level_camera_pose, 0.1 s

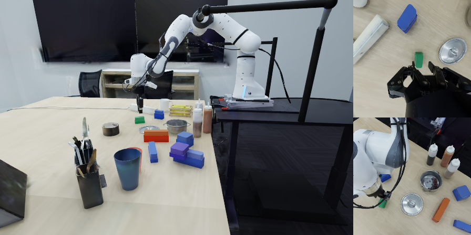R -232 349 1196, 0 100 -1, 31 -1 -95, 50. Camera 430, 0 31 95, 100 0 0
R442587549500600499531499405050

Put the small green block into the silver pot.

R440588549500600500530500405050
